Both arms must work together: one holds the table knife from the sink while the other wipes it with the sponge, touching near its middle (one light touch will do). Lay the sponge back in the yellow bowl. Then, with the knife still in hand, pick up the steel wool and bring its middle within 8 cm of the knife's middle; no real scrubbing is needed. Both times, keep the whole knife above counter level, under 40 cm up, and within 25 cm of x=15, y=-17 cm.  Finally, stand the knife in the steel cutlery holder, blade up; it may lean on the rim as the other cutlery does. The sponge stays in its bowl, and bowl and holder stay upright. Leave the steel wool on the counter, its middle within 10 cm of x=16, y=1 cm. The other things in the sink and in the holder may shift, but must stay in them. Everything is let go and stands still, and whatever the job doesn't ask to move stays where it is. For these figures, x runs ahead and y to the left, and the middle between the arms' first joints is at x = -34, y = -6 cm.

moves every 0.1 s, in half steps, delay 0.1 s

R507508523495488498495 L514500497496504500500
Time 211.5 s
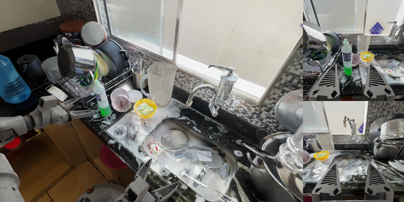C545 R512659315557538573579500438118e399611204 L418656396562536570575498434119e322607265

R512514549489476493495 L526500495493510498500
R521516584483460489486 L541496495490516497489e463544555
R526520603478450487489 L551496494488518496489e458556571
R534528609477446485483 L556494490488520496488
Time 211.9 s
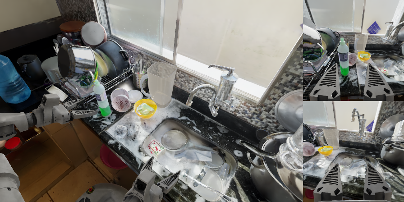C545 R516665329538546580592489463099e423627205 L425656395569541560568491428106e320615273

R540532607477442483490 L555492492490520495494
R540534573469452490489 L554492495490518495489
R540528543461462498495 L554492495489518493493e505570581
R537530525454466502490 L555490492487520494489e510570590
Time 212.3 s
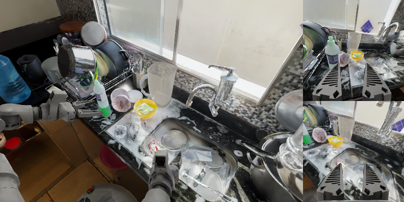C545 R521675341512565575599483498083e465638213 L435656393577543547558481421092e321629287

R539534518450466504494 L555496492488520496493
R546530508454470502491 L562494494485522495487
R554524501458474501495 L566494493485524495491
R549518501464478501494 L567492496485524495487
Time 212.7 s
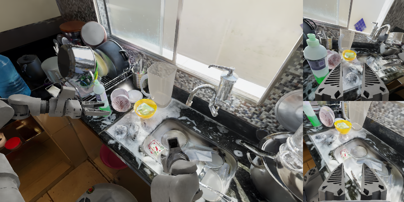C545 R523684342495584554597492522072e496631225 L446656390584545531546472416077e325639303

R551506504471482498500 L566492494485522495492
R543502507476484498494 L545492500490514497494
R540500511478486498500e563442566 L526494501495508498500e505506547
R537500514478486498494e555446573 L513498500497506499500e494498530
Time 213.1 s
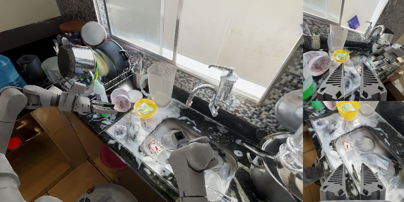C545 R527692340486594530593502537063e514618240 L455655389588544518535464414068e331646321

R538498516478484500500 L508504504
R537520520478480498494 L516500498496506500493
R529548519477476496500 L524502495493510498493
R514574516476474494494 L532504501489514500489
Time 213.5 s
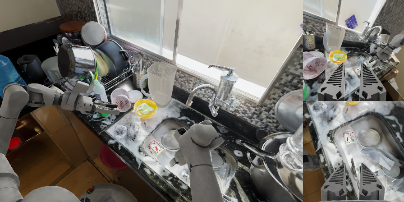C545 R532702339484598509587509549055e519614254 L460654387590543510529459413059e330645330

R504590511476472492500e500498585 L546502498487518499493e498484597
R495580508480476492495e496496576 L543504505489516500490
R505554519486482492500 L545500500490516497494
R503530514492490496500 L526498501495510498500
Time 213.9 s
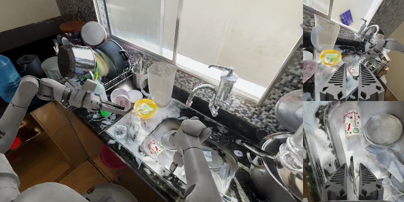C545 R532716339488599494580513559049e518615265 L467655386591542498520453414048e331644341

R496508508 L510496503e500492522
L504496500
hold
hold
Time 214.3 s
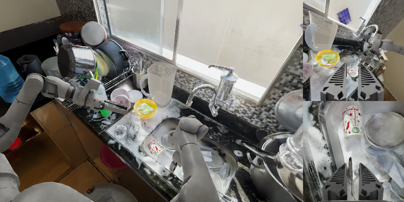C545 R532717340488599493579513560049e517616269 L469655386591542496518452414048e331643345

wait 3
R500504500
R499510498
R499512498
R499512498e510484503
R499512498e512478504
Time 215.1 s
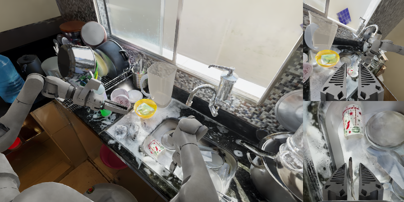C545 R530720339488599492578515561049e518615270 L469655386591542496518452414048e331643345

R509500507
R508504505
R502508499
R497512499
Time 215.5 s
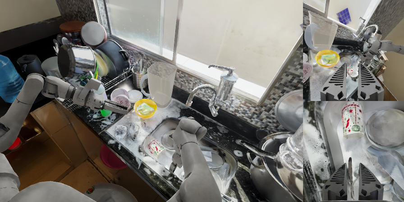C545 R532720340489599493579513561049e519613270 L469655386591542496518452414048e331643345

R496514500e507486506
R495514498e507484506
R508500510
R505504507
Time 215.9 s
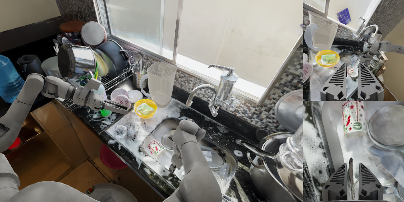C545 R531723340489599493578513561049e519612271 L469655386591542496518452414048e331643345

R501508502
R498508501
R495510498
R495510498e504488505
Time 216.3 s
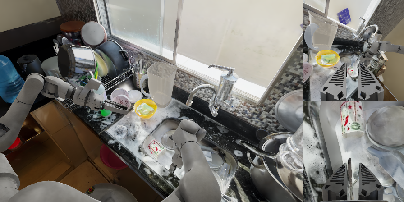C545 R531724339488599492578514560049e519611271 L469655386591542496518452414048e331643345

R497508499e507486506
R508496510
R505498507
R498504501
